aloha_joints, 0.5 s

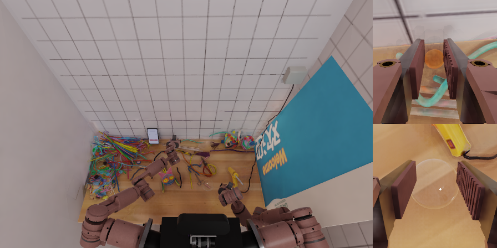R joints -80 116 51 -119 -49 122 56, 295 -203 92, 45 -27 -85, -52 -85 -1, 37. L joints -134 -111 118 -38 22 51 -57, 676 151 33, 65 -6 -75, -8 -100 1, 17. Camera -102 39 1364, 57 2 -82, 1 -100 -2
[-2.342, -1.938, 2.058, -0.658, 0.384, 0.887, -0.997, 0.21, -1.396, 2.021, 0.895, -2.078, -0.855, 2.133, 0.969, 0.46]

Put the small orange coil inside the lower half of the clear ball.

[-2.191, -1.948, 2.110, -1.286, 0.262, 1.356, -0.634, 0.16, -1.396, 2.021, 0.895, -2.078, -0.855, 2.133, 0.969, 0.48]
